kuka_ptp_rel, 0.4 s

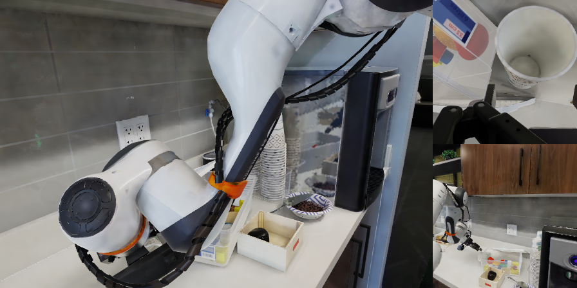R joints 27 40 11 -103 -75 124 103, 614 286 99, 55 -48 -68, 35 87 -34, 78. Camera 113 550 488, 67 -69 -29, -72 -69 -3

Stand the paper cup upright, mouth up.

PTP_REL {A1 -0.07, A2 0.01, A3 0.02, A4 -0.01, A5 -0.03, A6 0.05, A7 -0.01}
